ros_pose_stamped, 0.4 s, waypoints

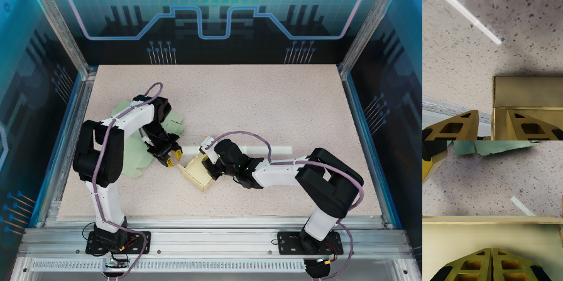R 272 27 53, 49 59 -64, 77 -64 0, 0. L 260 138 65, -35 -37 -86, 75 -67 -2, 23. Camera -167 7 946, 50 0 -86, 0 -100 0
right_pose: {position: {x: 0.2717, y: 0.0272, z: 0.0532}, orientation: {x: -0.821, y: -0.384, z: -0.384, w: 0.178}}
right_gripper: {position: 0.0000}
left_pose: {position: {x: 0.2599, y: 0.1382, z: 0.0654}, orientation: {x: 0.880, y: 0.397, z: -0.243, w: 0.099}}
left_gripper: {position: 0.0233}

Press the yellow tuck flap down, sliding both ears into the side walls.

right_pose: {position: {x: 0.2711, y: 0.0253, z: 0.0514}, orientation: {x: -0.825, y: -0.386, z: -0.374, w: 0.175}}
left_pose: {position: {x: 0.2622, y: 0.1391, z: 0.0783}, orientation: {x: 0.879, y: 0.400, z: -0.240, w: 0.101}}
left_gripper: {position: 0.0242}
